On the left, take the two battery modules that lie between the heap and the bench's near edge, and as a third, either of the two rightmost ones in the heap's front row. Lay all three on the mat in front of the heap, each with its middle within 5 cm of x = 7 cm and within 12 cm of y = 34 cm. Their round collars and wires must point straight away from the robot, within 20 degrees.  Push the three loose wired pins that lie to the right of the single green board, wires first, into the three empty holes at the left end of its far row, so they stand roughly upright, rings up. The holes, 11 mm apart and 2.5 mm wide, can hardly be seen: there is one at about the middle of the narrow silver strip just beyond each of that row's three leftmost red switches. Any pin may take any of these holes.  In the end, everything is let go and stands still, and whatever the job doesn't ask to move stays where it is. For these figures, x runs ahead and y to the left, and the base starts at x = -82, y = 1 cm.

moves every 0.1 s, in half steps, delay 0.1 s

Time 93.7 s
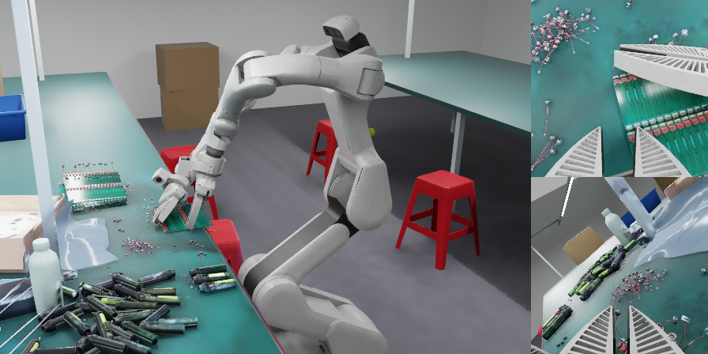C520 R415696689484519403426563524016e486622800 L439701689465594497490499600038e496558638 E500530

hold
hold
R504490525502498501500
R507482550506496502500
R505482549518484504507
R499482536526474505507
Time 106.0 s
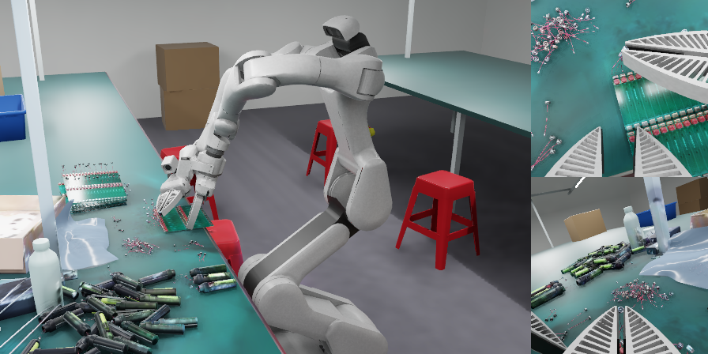C520 R417690692482525405408529525006e483610805 L439701689465594497490499600038e496558638 E500530

R504508500
hold
hold
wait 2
R500502500
R500504500
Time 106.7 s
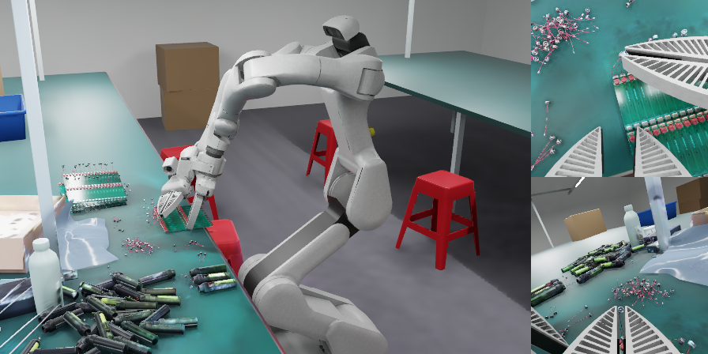C520 R418691692482525405408529525006e484611805 L439701689465594497490499600038e496558638 E500530

hold
hold
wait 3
R500502500
hold
hold
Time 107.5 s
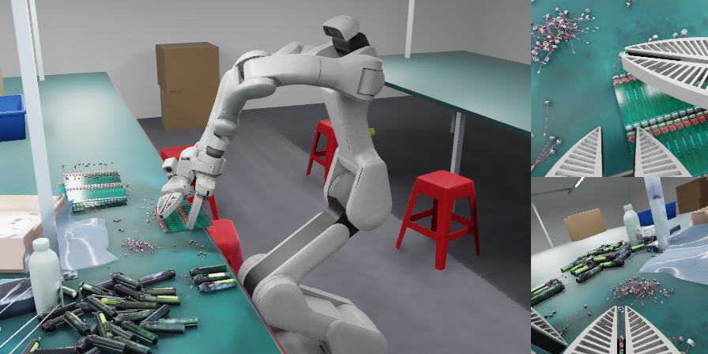C520 R418691692482525405408529525006e484612804 L439701689465594497490499600038e496558638 E500530

hold
hold
R500502500
R501504498
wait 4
R499502502
R499504502
R500504500
